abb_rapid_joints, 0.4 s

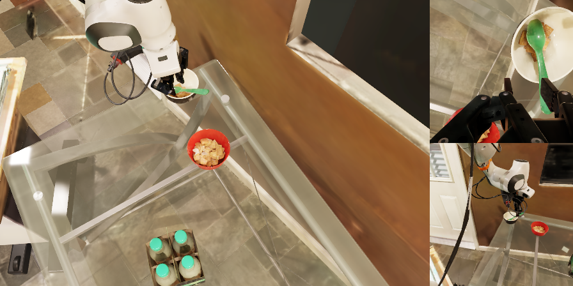R joints -7 23 10 -114 -2 143 39, 637 40 129, 9 6 -99, 57 82 10, 39. Camera 708 -571 971, 3 45 -89, 100 -6 0
MoveAbsJ [-6.6,22.8,9.5,-114.1,-2.0,143.5,39.2], vmax, fine, tool0;
g_MoveTo 38.8;

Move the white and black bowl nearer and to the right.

MoveAbsJ [-11.1,18.9,13.0,-121.3,5.8,147.4,31.1], vmax, fine, tool0;
g_MoveTo 38.3;
